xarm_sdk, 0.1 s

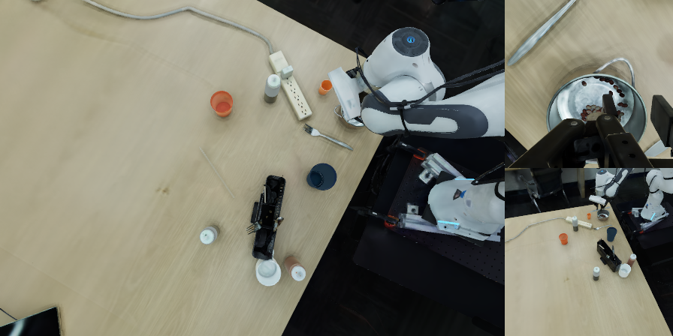R 435 -140 151, 0 0 -100, 75 -66 0, 32. Camera 585 283 1034, 3 -11 -99, -90 -44 2
arm.set_servo_cartesian([435.0, -140.5, 151.0, -179.9, -0.3, 48.4])
arm.set_gripper_position(313)

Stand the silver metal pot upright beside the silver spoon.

arm.set_servo_cartesian([433.2, -139.7, 150.9, -179.9, -0.3, 48.4])
arm.set_gripper_position(308)
